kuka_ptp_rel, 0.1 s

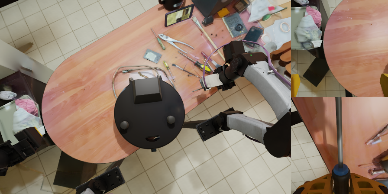R joints -20 75 44 -60 0 -102, 177 -375 66, -2 1 -100, 99 -15 -2, 16. L joints 13 76 98 -83 5 12, 272 358 321, 49 2 -87, 1 -100 -2, 93. Camera 148 10 775, 16 -8 -98, -44 -90 0

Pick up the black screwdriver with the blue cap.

R: PTP_REL {A1 -0.06, A2 0.07, A3 0.01, A4 -0.02, A5 0.00, A6 -0.06}
R: GRIP(0.0)
